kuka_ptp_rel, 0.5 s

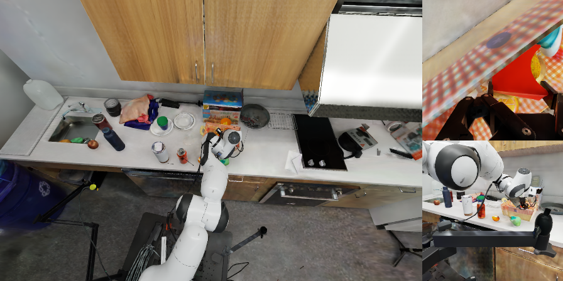R joints -8 53 16 -68 13 151 7, 881 77 267, 49 32 -81, 20 86 46, 70. Camera 188 -96 1340, 49 18 -85, 36 -93 1

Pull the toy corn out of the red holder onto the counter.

PTP_REL {A1 -0.10, A2 0.14, A3 0.11, A4 0.20, A5 -0.02, A6 -0.21, A7 0.06}
GRIP(29.2)
